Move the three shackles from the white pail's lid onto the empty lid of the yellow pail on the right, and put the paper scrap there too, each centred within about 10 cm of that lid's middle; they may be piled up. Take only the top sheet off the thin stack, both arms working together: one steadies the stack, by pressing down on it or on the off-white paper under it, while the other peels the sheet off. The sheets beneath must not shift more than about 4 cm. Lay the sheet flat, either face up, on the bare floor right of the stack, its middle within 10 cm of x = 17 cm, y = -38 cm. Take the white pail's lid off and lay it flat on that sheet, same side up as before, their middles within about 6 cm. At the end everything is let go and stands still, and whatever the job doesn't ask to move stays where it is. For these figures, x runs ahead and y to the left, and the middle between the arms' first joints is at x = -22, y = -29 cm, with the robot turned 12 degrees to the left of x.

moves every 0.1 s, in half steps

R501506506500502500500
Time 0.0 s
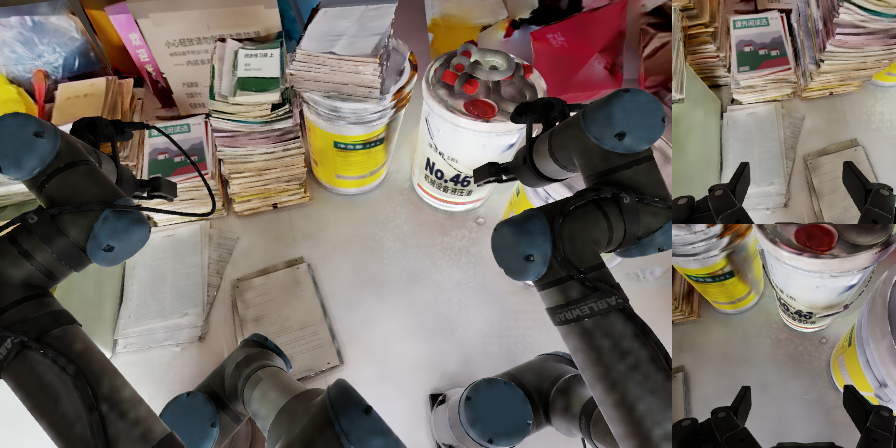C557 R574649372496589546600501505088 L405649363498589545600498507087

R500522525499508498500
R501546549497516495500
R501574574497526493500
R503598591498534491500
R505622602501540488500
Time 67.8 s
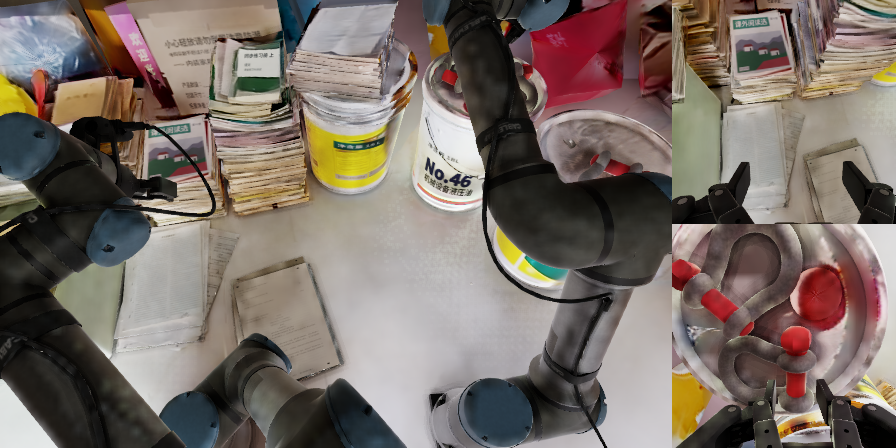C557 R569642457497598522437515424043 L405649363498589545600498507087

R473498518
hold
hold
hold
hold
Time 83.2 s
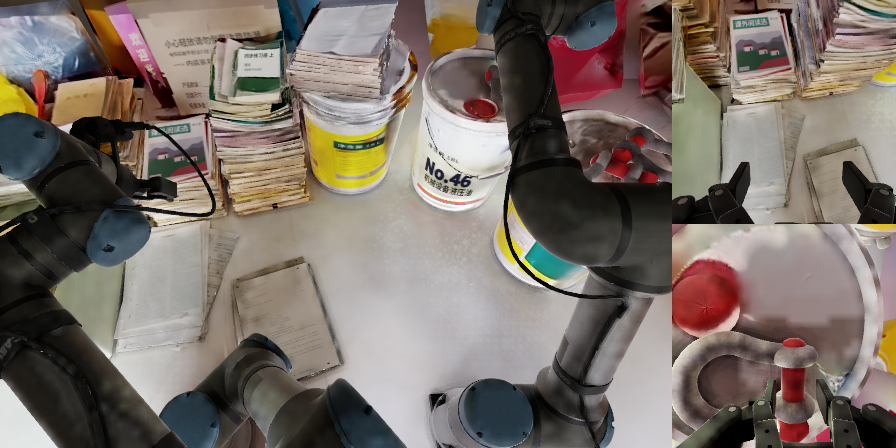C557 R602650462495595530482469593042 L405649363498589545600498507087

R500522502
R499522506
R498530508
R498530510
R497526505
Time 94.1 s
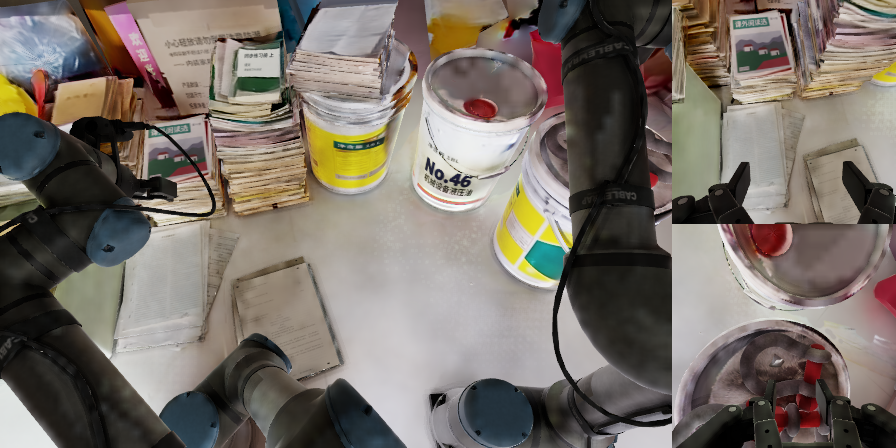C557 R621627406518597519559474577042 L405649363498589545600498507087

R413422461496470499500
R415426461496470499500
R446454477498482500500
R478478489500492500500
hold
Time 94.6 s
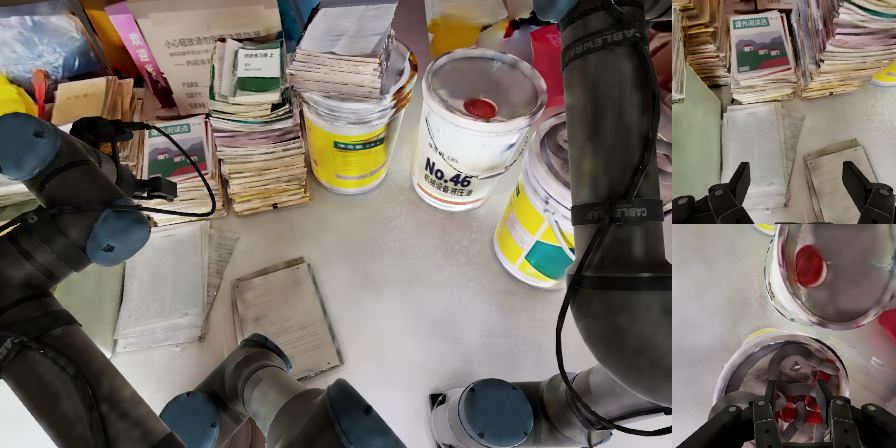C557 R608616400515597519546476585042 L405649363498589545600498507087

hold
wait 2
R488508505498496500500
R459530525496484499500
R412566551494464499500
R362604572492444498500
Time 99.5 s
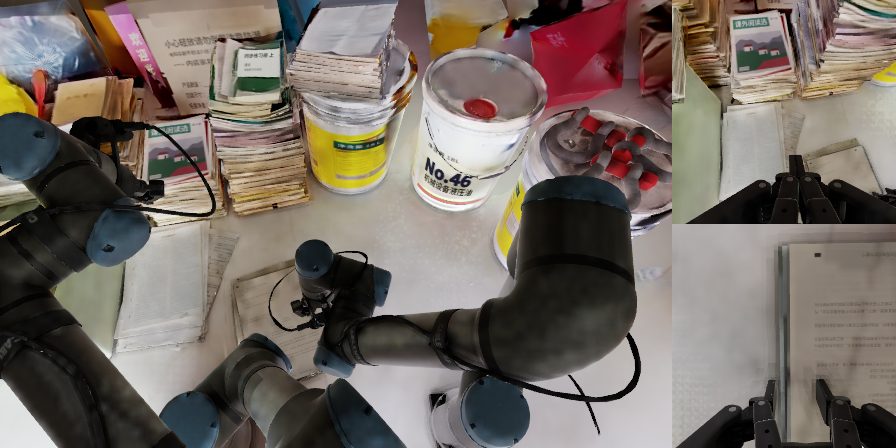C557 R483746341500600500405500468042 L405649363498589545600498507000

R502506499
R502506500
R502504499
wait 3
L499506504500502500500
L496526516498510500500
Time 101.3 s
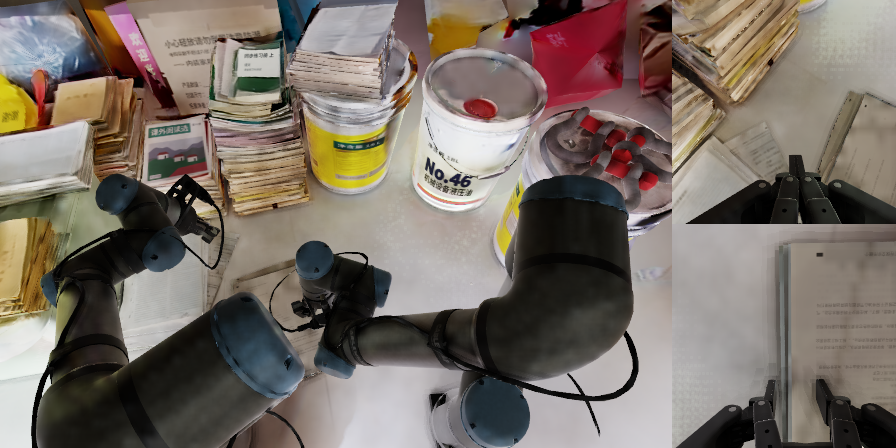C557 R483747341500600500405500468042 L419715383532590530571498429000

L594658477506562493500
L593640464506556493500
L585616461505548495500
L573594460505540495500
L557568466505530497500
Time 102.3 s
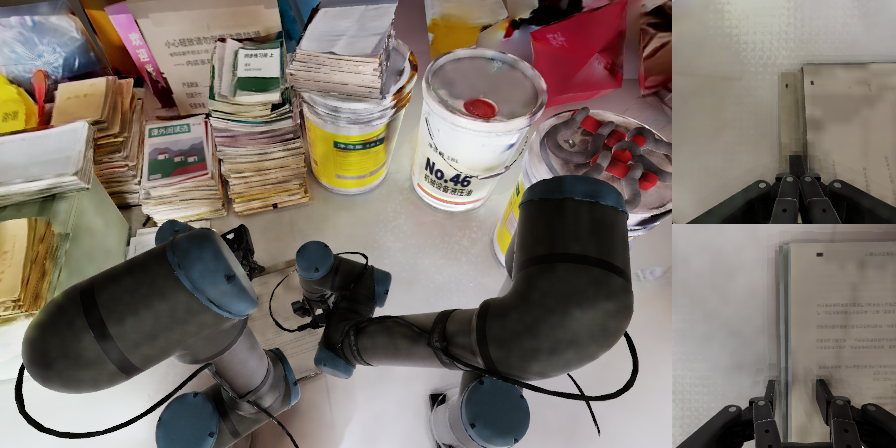C557 R483747341500600500405500468042 L441747373547587516532500405000

hold
L502500500
L503502503
L503502503
L503504503
L503502503
L503502503
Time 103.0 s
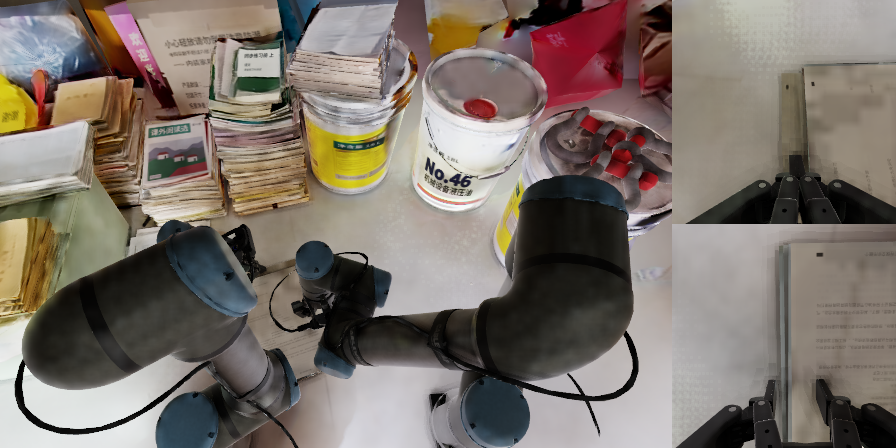C557 R483747341500600500405500468042 L442747373547587516532500405000

L503502503500502500500
L503502505
L505502505
L505502505
L503502503500502500500
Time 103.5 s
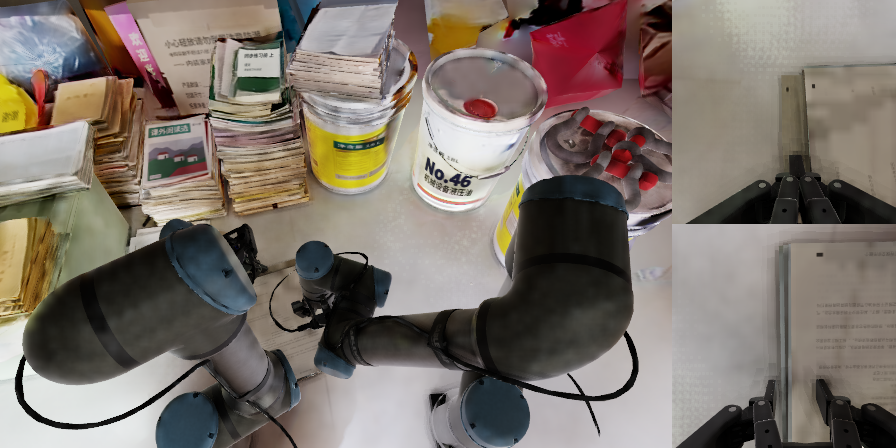C557 R483747341500600500405500468042 L443748374548587516531500405000

L503502503
L501502502
L501504502
L500504502
hold
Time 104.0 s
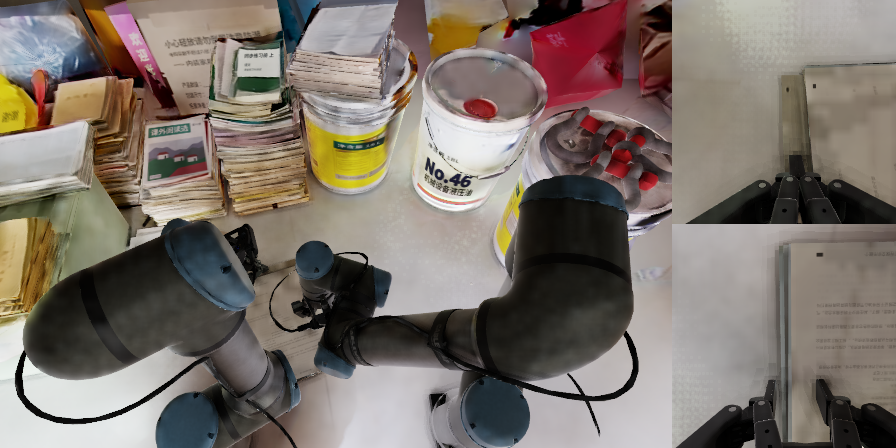C557 R483747341500600500405500468042 L443749374548587516531500405000

L500504500
hold
L500504500
L500504500
hold
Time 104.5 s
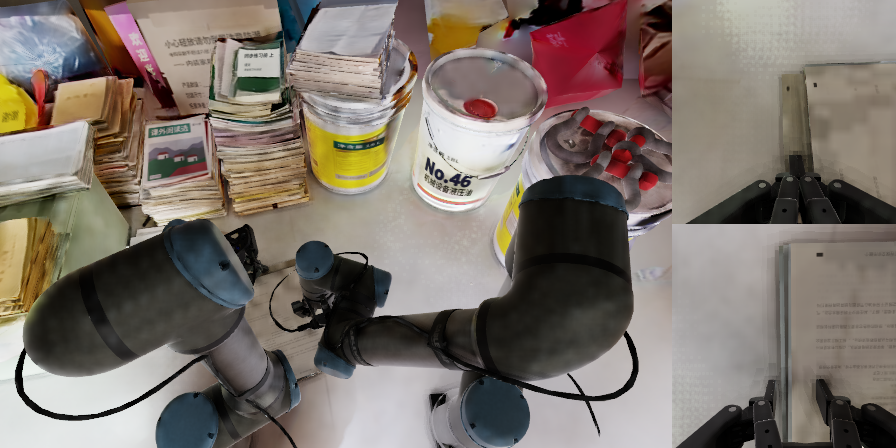C557 R483747341500600500405500468042 L443749374548587516531500405000

hold
L500502500
L500504500
L500504500
L500504498
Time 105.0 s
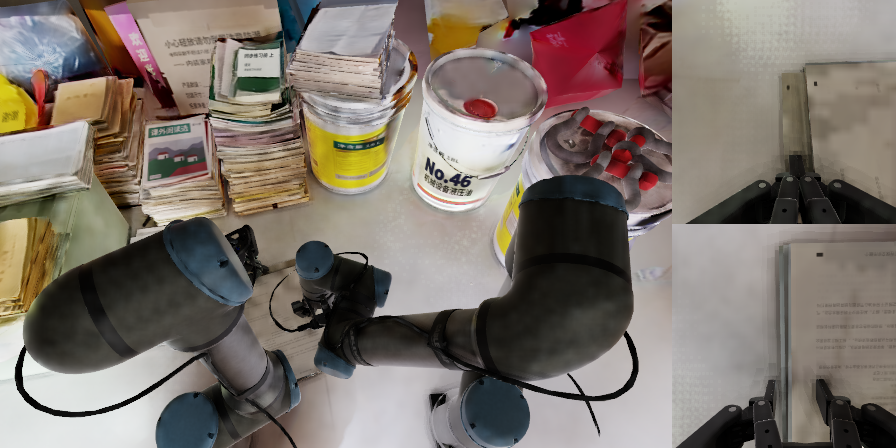C557 R483747341500600500405500468042 L443750374548587516531500405000

L500504498
L500504500
L500500500
hold
L500498498
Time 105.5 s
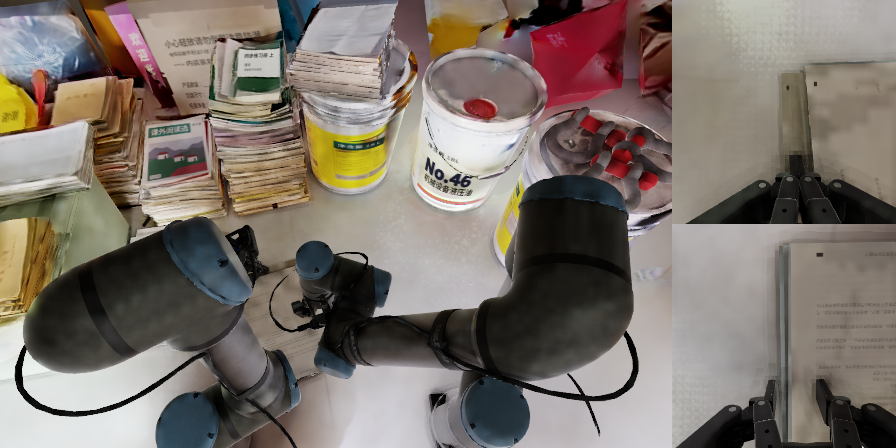C557 R483747341500600500405500468042 L443750374548586516531500405000

L500496500
L498496501
L498496501
hold
hold
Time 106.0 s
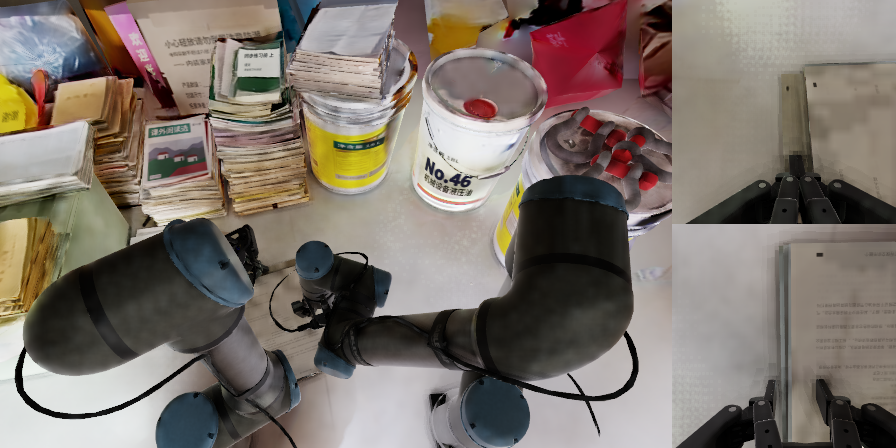C557 R483747341500600500405500468042 L443749374548586515531500405000

hold
hold
R500500500500498500460 L500500502
R500500500500498500460
R500500500500500500461
R500500500500500500477
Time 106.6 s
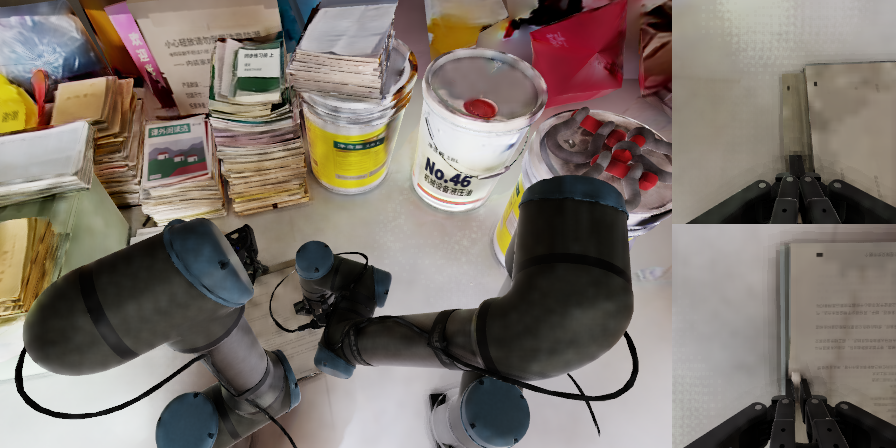C557 R483747341500600500406500467008 L443749375548587516531500405000

R500500500500500500492
R500500500500500500492
R500500500500500500492
hold
L500502500
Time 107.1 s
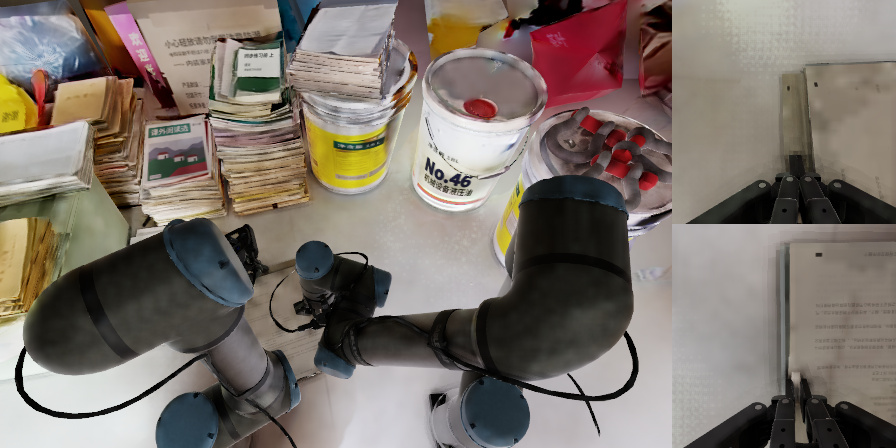C557 R483747341500600500406500467008 L443749375548587516531500405000

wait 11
L500502500
hold
hold
hold
hold
hold
hold
L500502500
hold
hold
hold
hold
R503480503
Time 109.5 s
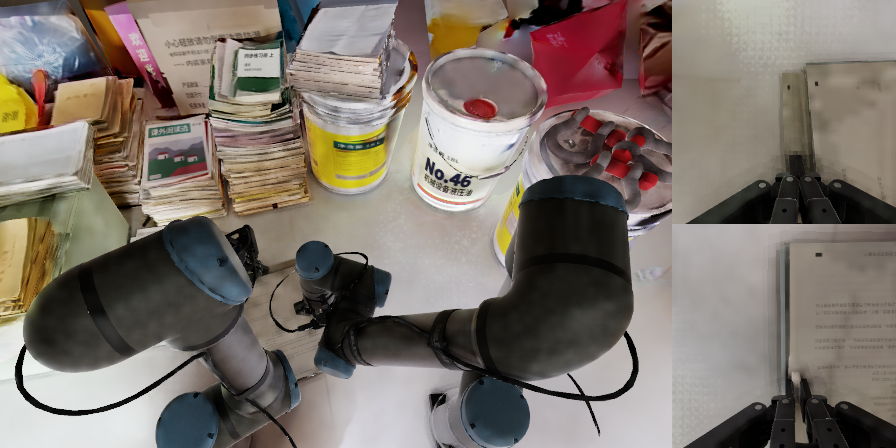C557 R483747341500600500406500467008 L443750375548587516531500405000

R509462504
R524442512
R536438515
R552434523
R560436525
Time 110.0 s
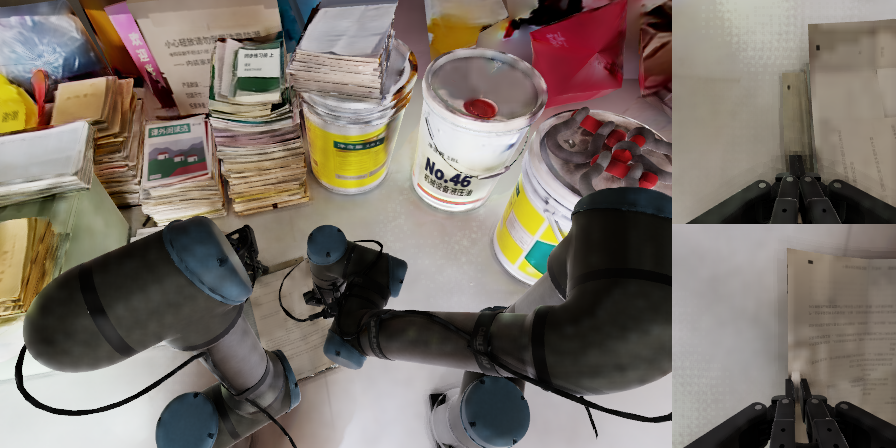C557 R491735344500600500406500467008 L443750375548587516531500405000

R563438527
R562440525
R537462517
R515482508
hold
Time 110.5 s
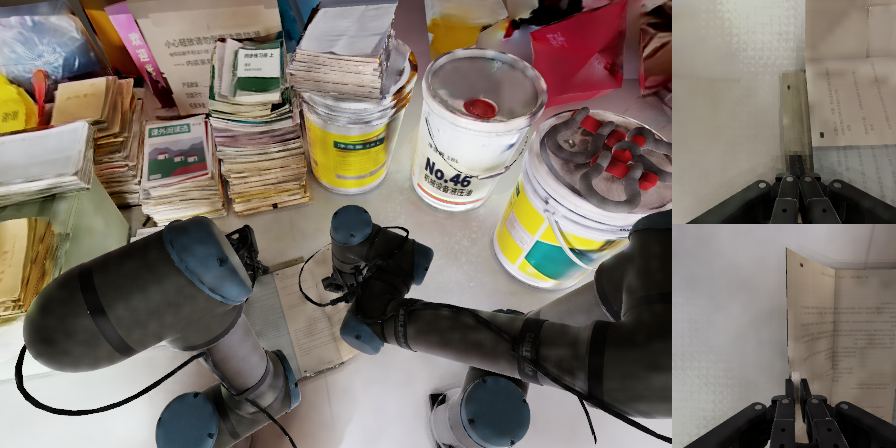C557 R501726348500600500406500467008 L443750375548587516531500405000

hold
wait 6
R512506509
R541518534
R585538565
R633556587
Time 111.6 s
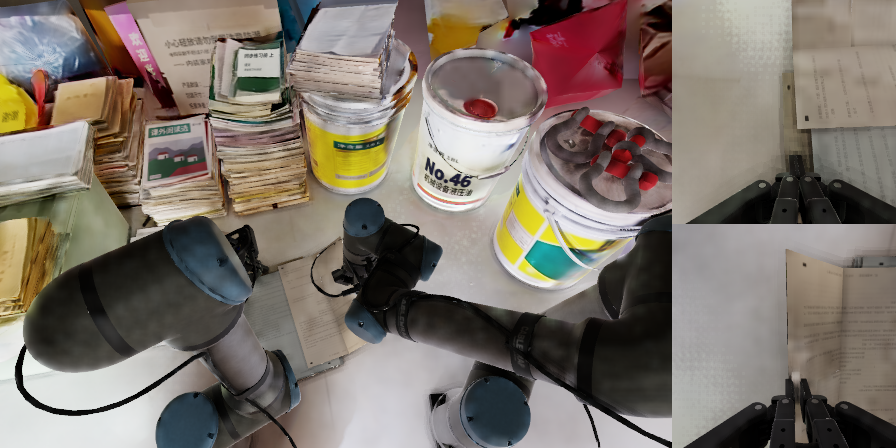C557 R510729356500600500406500467008 L443750375548587516531500405000

R668566589
R691570578
R696568557
R683560533
R651548513
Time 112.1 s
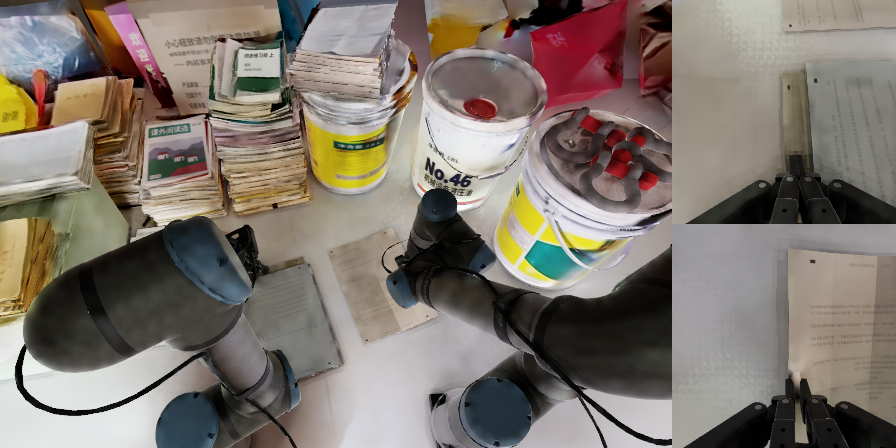C557 R550743370500600500406500467008 L443750375548587516531500405000

R600532503
R546516498
R511506496
R501504494
R501502496
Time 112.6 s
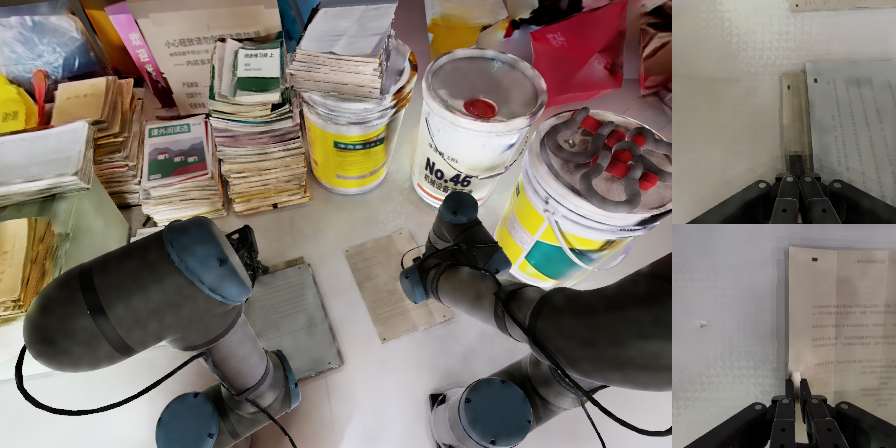C557 R559746371500600500406500467008 L443750375548587516531500405000

R503502497
R503502497
R503502497
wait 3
L500460500
L500420498
L498380501
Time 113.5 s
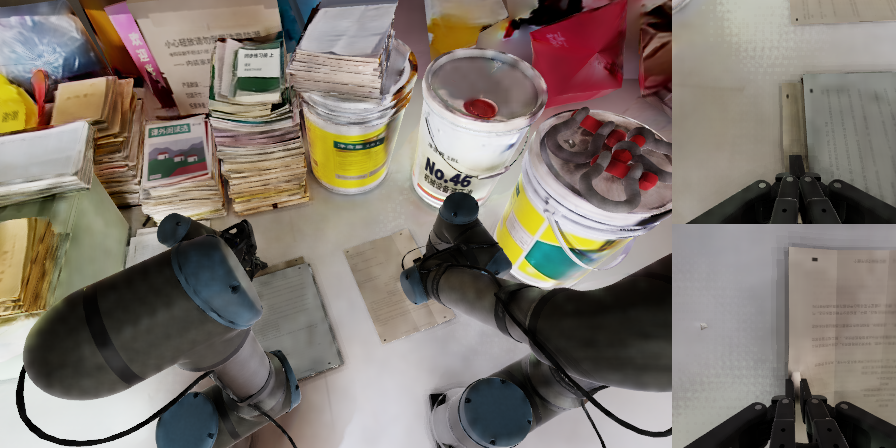C557 R560746370500600500406500467008 L443741374548586515531500405000

L498374500
L498374501502500500540
L498380501502500500540
L500426502502500500539
L500466502500500500527
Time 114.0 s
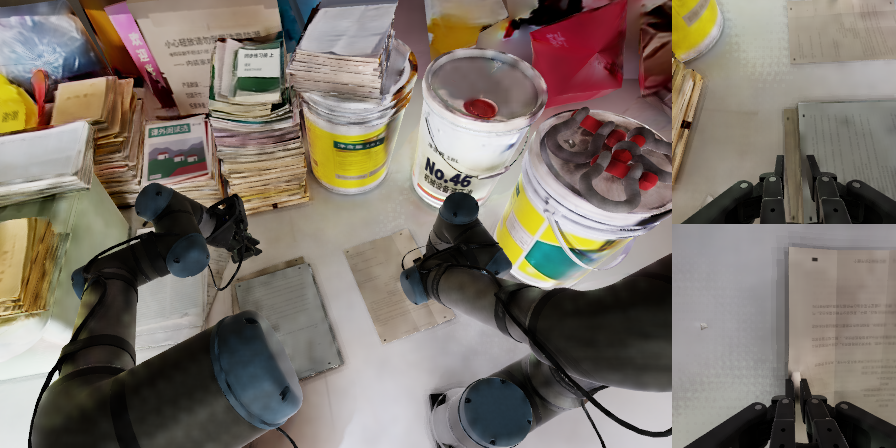C557 R560746370500600500406500467008 L443718374548587516530501405030

L500498500500500500515
hold
hold
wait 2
R500510500
R500520500
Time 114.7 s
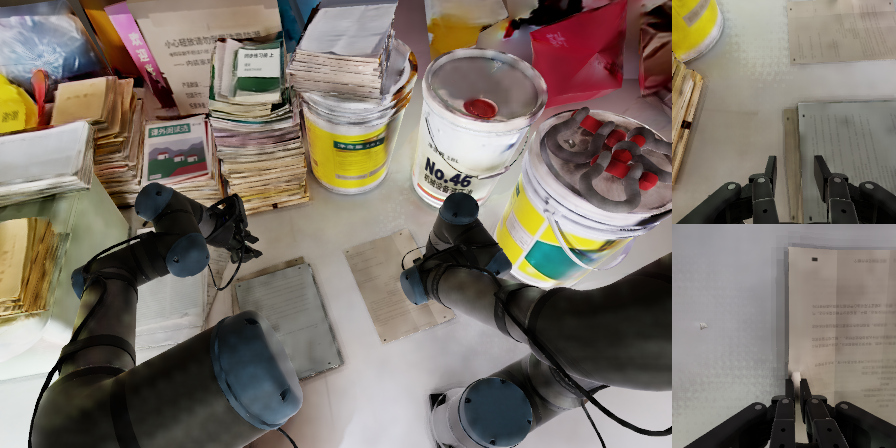C557 R560747370500600500406500467008 L443718374548587516530501405039

R500524500
R500520500
R500512500500500500532
R500506500500500500532
R500502500500500500532
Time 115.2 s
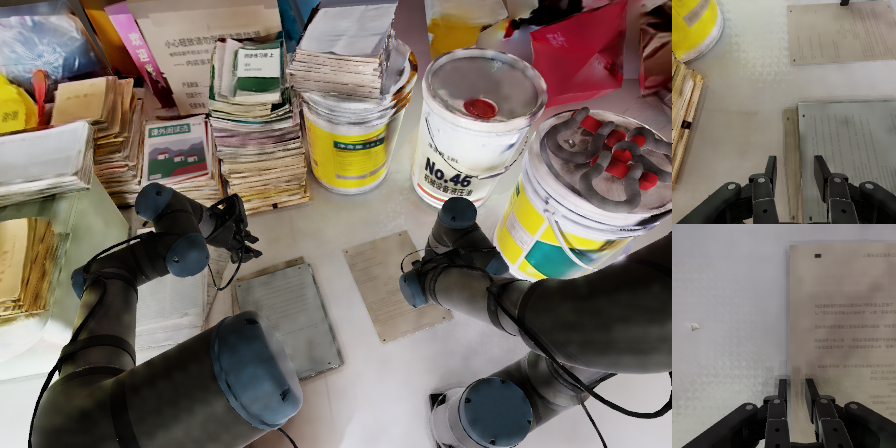C557 R560750370500600500406500467027 L443718374548587516530501405039

R500500500500500500519
R500500500500500500507
hold
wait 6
R500466502
R499434504
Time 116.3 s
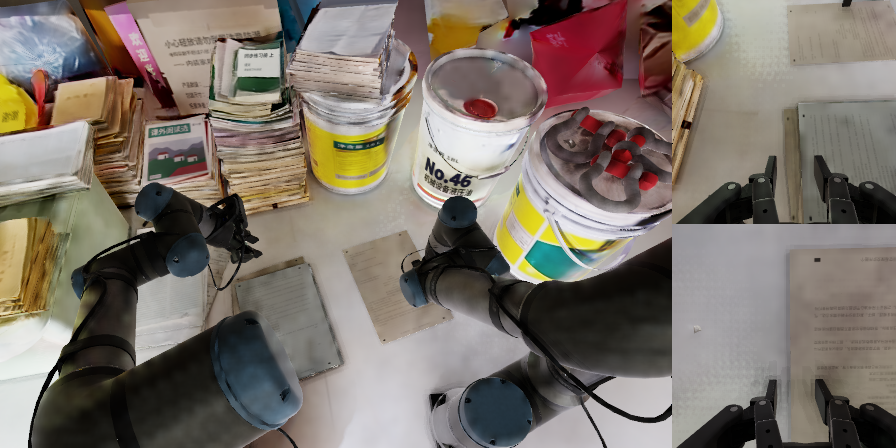C557 R560747370500600500406500467040 L443718374548587516530501405039

R494396525502492499500
R490388541503486497500
R486384560503478495500
R484388568505476495500
R484390574505474495500
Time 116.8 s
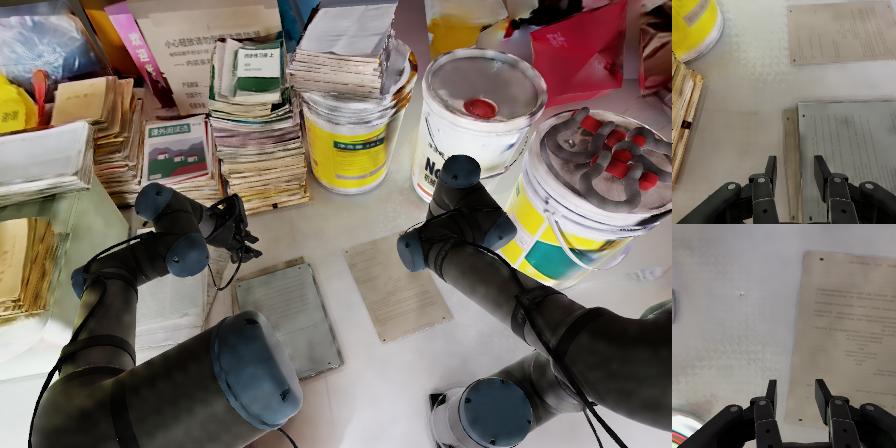C557 R558723381503600502411504454040 L443718374548587516530501405039

R485390572505474495500
R485392572504474493500
R485392572506474493500
R485392572505474495500
R485392571505474495500
